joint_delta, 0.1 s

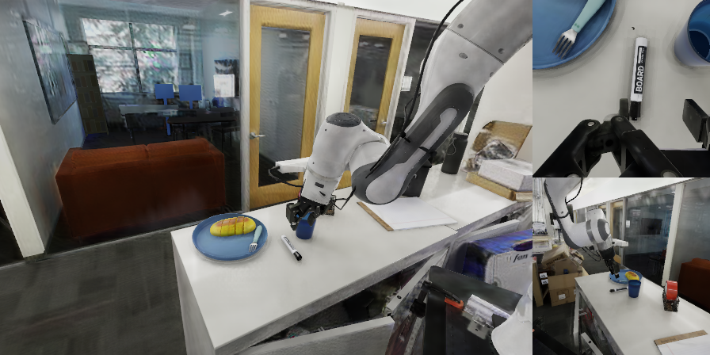R joints 1 7 -4 -142 -31 164 -124, 541 -23 115, 29 -17 -94, -52 -85 0, 50. Camera 285 599 541, 48 -78 -39, -84 -53 3

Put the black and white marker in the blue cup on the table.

R536569464518390540643488
